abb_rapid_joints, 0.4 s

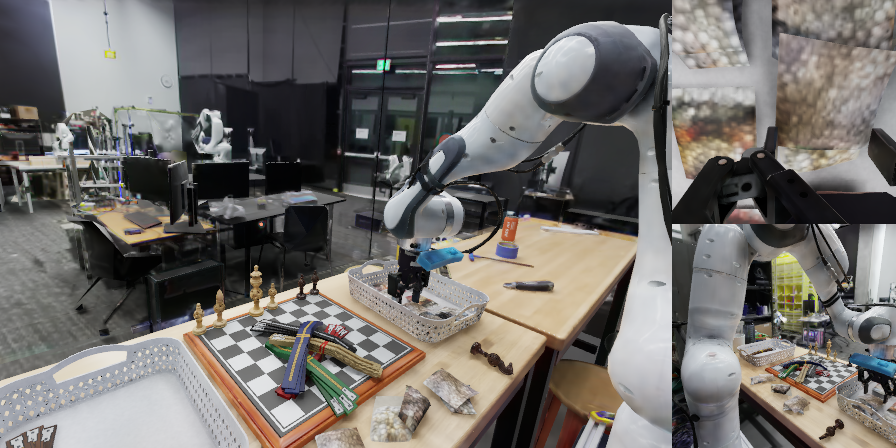R joints -14 12 -8 -128 4 140 -18, 500 -208 29, -2 0 -100, 12 99 -1, 65. Camera 58 498 443, 70 -67 -24, -68 -73 6
MoveAbsJ [-14.1,11.8,-8.3,-128.2,3.6,140.3,-18.1], vmax, fine, tool0;
g_MoveTo 64.9;

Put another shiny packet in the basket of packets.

MoveAbsJ [-14.0,12.8,-7.8,-125.7,4.8,139.7,-19.4], vmax, fine, tool0;
g_MoveTo 74.5;
